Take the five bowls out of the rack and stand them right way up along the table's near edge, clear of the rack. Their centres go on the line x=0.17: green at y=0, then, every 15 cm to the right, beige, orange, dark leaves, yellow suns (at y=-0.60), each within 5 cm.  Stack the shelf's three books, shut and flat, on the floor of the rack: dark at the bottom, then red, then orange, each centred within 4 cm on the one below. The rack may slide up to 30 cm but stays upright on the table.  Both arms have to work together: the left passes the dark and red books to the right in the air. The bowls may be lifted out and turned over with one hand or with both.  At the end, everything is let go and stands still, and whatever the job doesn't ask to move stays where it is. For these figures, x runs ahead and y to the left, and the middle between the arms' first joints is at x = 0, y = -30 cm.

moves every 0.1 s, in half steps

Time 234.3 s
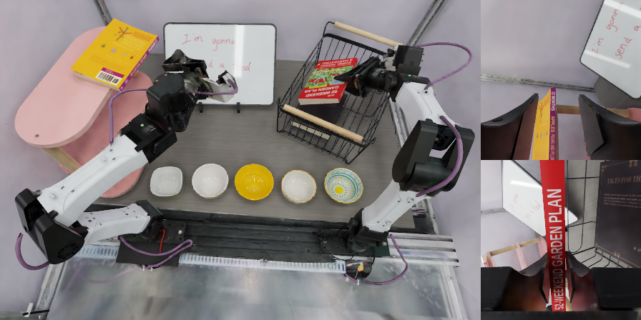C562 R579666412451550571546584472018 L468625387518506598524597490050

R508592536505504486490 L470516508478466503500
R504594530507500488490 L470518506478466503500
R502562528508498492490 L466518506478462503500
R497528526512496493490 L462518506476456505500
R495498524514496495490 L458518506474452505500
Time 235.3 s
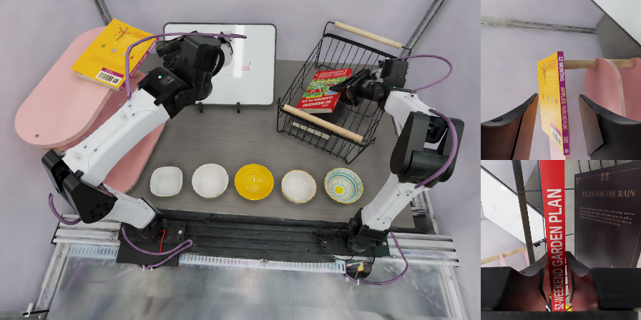C562 R580682416457553573551581472018 L455622391463526589527595483050

R496498506 L450526497487440513500
L456526494491440515500
L456530496493450514500
R500494500 L454530495493464512500
R498494500 L453526491495474510500
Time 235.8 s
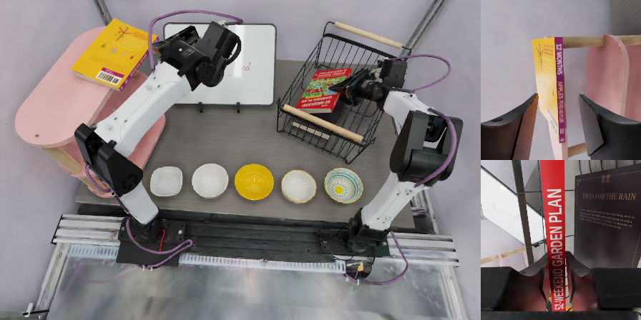C562 R580683416457553573552581472018 L449626393439528574527595487050

R500494500 L460514492498482508500
R498494500 L470514498498486508500
R500494500 L474518501496488508500
R500494502 L476522503496488508500
R500496502 L476524505496488508500
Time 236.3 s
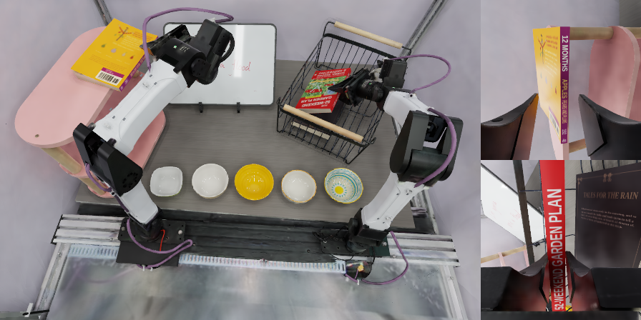C562 R579682416456552573552581473018 L444626393434527570527596489050

R502496502 L484524505496490506500
R502496502 L490522505496492506500
R502496502 L496520502496494506500
L498520502496494506500
L498520502496496506500
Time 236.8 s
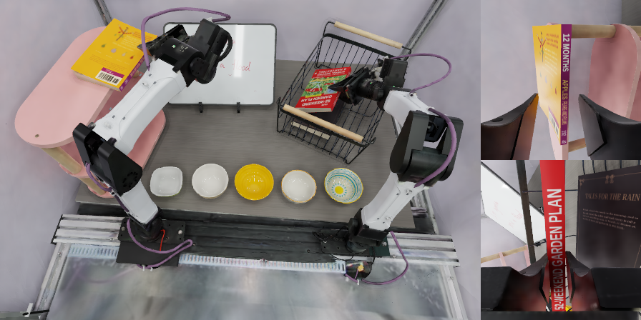C562 R579682417456552573552581474018 L443626393433527569527596490050

L498520502494496506500
L496520502494496506500
L496514502496496504500
L496510500496498504500
L496504498
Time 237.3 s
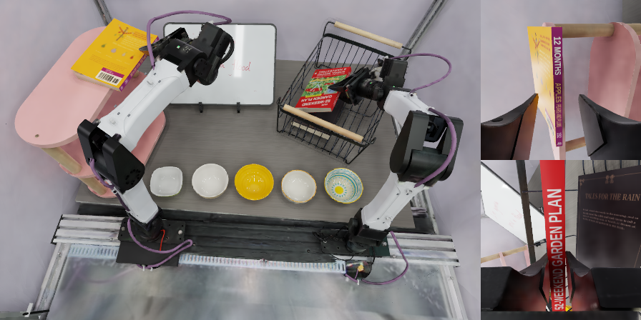C562 R579682417456552573552581474018 L443629394430526567525596489050

L498500496
L498496496
L498494496
L498494496
L498494498
L498494498
L498496498
L498496498
L498496498
